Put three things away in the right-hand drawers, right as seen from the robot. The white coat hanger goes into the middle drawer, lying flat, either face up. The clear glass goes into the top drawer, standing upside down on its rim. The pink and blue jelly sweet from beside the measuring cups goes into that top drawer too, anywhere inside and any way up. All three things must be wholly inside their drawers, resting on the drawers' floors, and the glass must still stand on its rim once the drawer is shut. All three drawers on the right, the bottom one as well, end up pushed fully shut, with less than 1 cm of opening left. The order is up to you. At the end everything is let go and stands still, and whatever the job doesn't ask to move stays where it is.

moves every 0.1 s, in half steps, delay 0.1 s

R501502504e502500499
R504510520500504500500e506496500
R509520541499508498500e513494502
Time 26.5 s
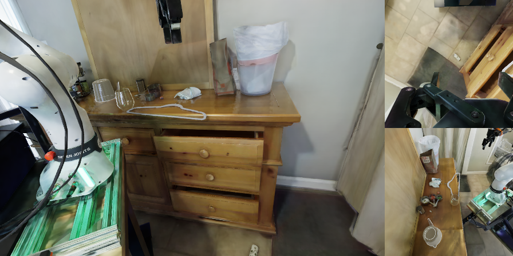C527 R487509374500600497471503596087e367442361

R514534569499512498500e522490503
R517550597499518496500e532486506
R516566619501522497500e539482508
R511578635501528497500e544480513
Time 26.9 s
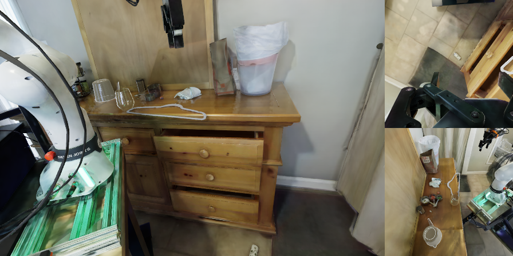C527 R488513382501600496476504597087e370441361

R502588647503530497500e549478515
R490596655503534497500e552478519
R475604660505536496500e553480520
R458610659506540498500e552482523
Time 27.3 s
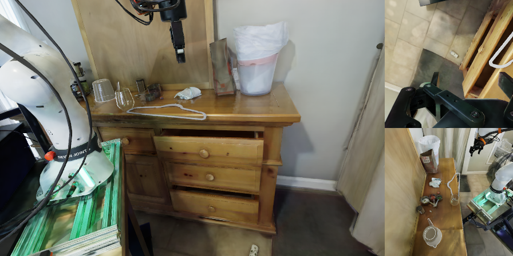C527 R488526404502600496490505599087e376438363

R444612655506540498500e551482525
R430612645506542500500e549484528
R418612634506542500500e548486531
R409608620506542500500e544488530
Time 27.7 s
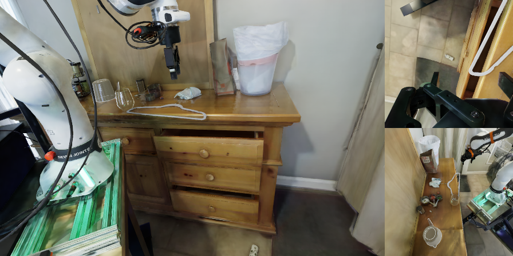C527 R479542427502600497508503600087e383436366

R405602607507540502500e542490531
R405594590507538502500e537492530
R409584576505536503500e533494529
R417572561505532503500e528496527
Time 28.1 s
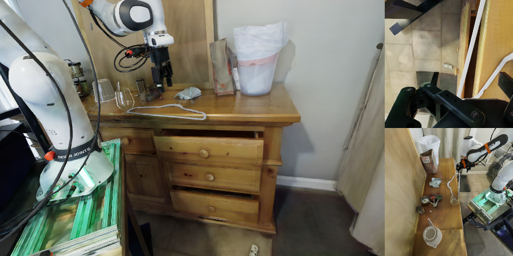C527 R465557442502600498526502597087e389434370

R427560547505528503500e522496522
R442546536505524503500e516498518
R461532523505518503500e511498513
R478518516504512501500e507500508
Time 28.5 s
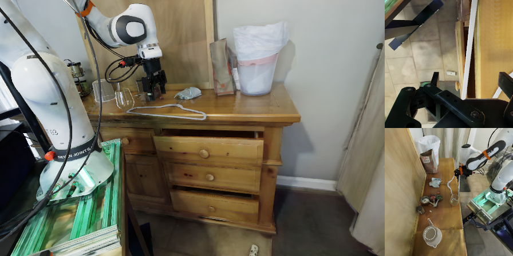C527 R454565449501600498537501593087e392434373

R489510510504508501500
R494506508504506501500
R494504506
R494504506
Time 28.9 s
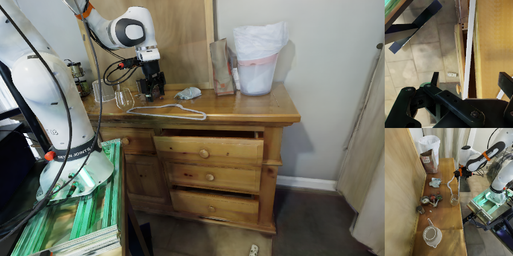C527 R453567450500600499540501592087e393434374

R494504506
R496504506
R497502503
hold
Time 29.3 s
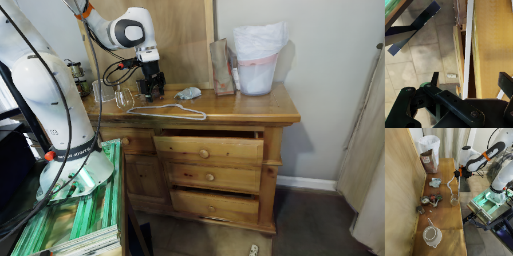C527 R452567450500600500541500591087e393434374

hold
hold
hold
R502520506500498500472
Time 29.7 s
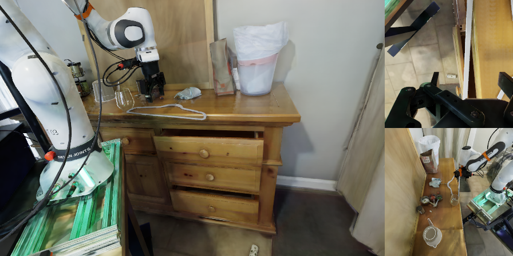C527 R452567451500600500541500591087e393434374

R503540509500498500472
R502558514498496501460
R504570513498496501460
R508570510496496499469
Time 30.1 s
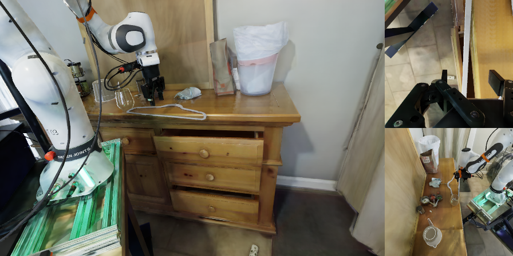C527 R451572452500600502541498591059e397434377

R512566504496496499479
R513558500496498499489
R513550500
R513540500
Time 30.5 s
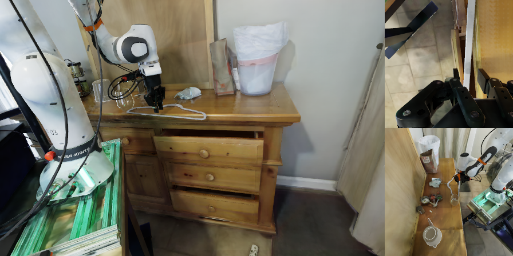C527 R451581453500600501540499591033e406434383

R511534501
R511520501
R511510501
R513504502
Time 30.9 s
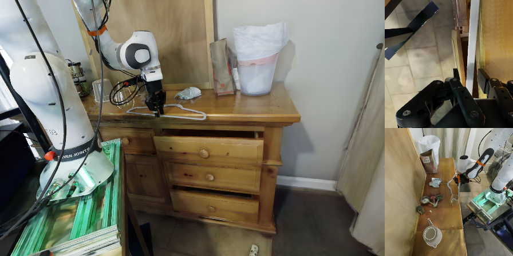C527 R451586453499600501541500591033e411435387

R515500501
R515498501
R511498503
R507500502
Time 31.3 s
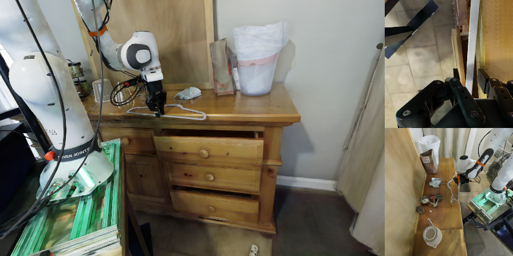C527 R452586453500600500540500592033e412435387

hold
hold
hold
hold
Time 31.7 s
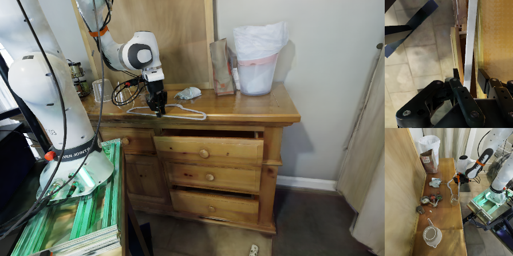C527 R453586453500600500540500592033e412435387

hold
hold
R499498498500500500467
R499498498500500500467
R499498498500500500470
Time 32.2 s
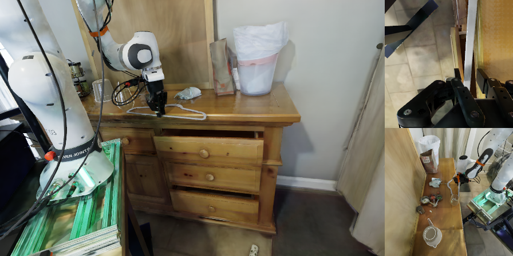C527 R453586453500600500540500592025e413435387

R499500496500500500480
R499500496500500500490
R499500496500500500490
R499500496500500500490
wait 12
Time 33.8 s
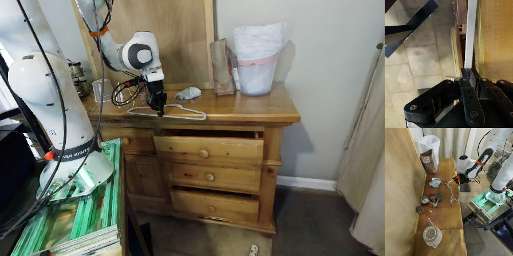C527 R453586453500600500540500592011e412435387

hold
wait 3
R508494491
R517492480
R528484463
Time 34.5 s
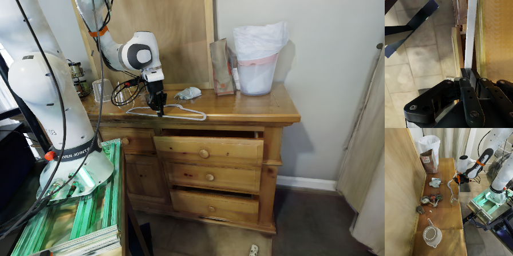C527 R453586452500600500540500592011e412435387

R538478450
R541448446
R539420447
R536398436499496498490
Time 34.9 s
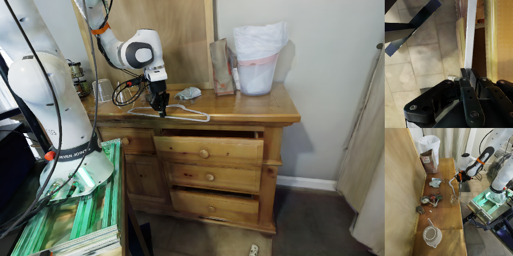C527 R457584446499600500541500591011e408434383

R531386420499494496490
R545406393499492496490
R559430373499490496490
R585458362499490496490
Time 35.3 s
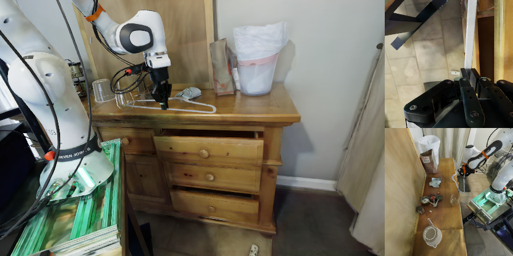C527 R463570434498600499538501592011e394434373

R607478357497490497490
R622490359495490497490
R628494363494490500490
R633496368494488500490
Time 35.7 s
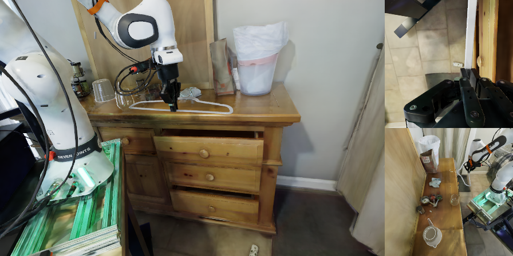C527 R477566413500600501535500594011e390434369

R639498372494488502490
R630510364492488503490
R619522357492488503490
R595546353491488503490
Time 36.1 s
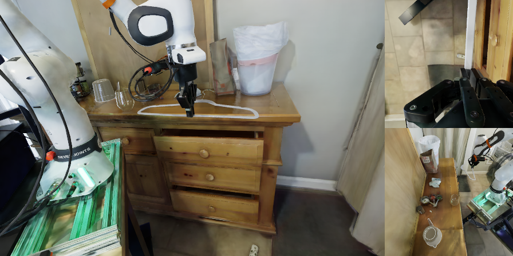C527 R492565394500600500531500595011e397433369

R578564352492488501490
R560602381490490501490
R548632410488492502490
R537666448486494502490
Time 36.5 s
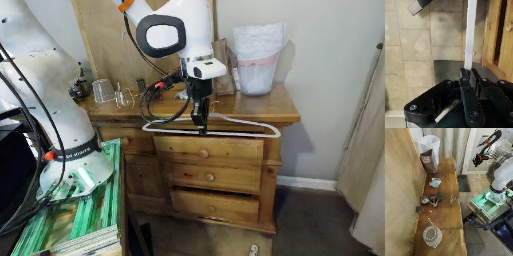C527 R500573375499600499527501596011e411434370

R531692473484494503490
R529706486484496503490
R528714491485498505490
R530718494484500503490
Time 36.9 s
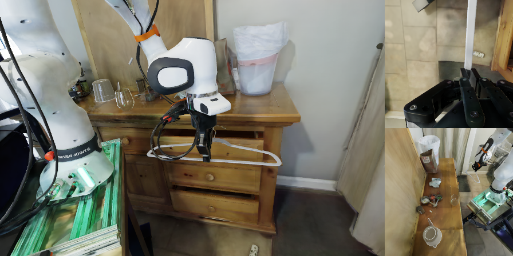C527 R501597370498600493525507597011e435440373

R533722498484500503490
R531724498485500501490
R529726499485498501490
R528728497485498501490
